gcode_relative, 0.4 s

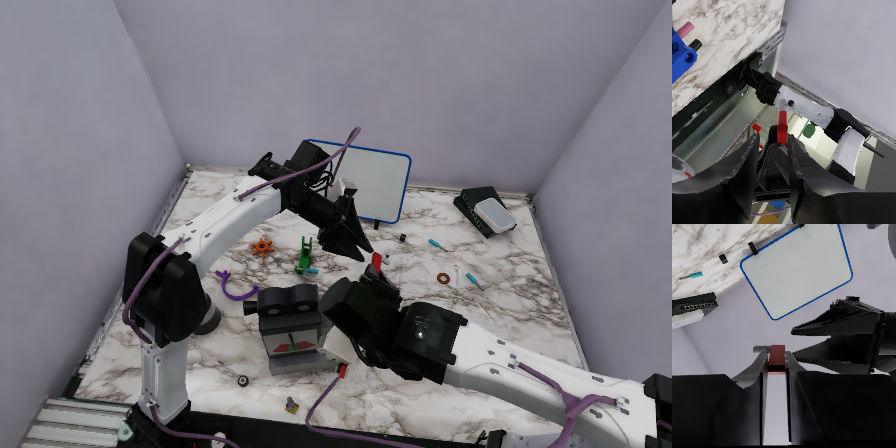R 256 -46 258, 76 16 -63, 18 88 44, 15. L 313 -29 261, -15 -87 -47, 18 -50 85, 24. Camera -77 5 810, 63 4 -78, 9 -100 3

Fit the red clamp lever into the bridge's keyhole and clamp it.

T1 G91 G1 X0.0 Y0.0 Z0.0 A0.0 B0.0 C0.0 S2.6
T2 G91 G1 X2.8 Y15.5 Z8.9 A-0.1 B-0.1 C-0.2 S24.2
